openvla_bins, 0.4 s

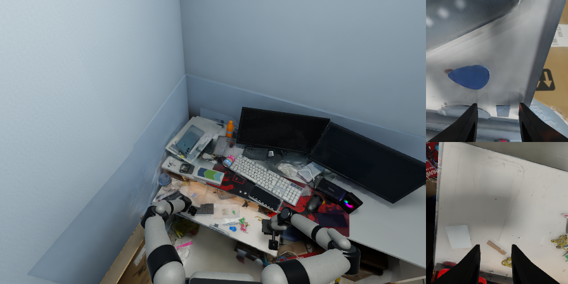R 298 485 1127, -3 65 76, -99 -12 7, 26. L -226 393 1284, -40 46 79, -41 68 -61, 35. Camera 1259, 3 -65 -76

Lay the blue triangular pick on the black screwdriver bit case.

128 128 128 128 128 128 77 155 123 117 113 153 107 129
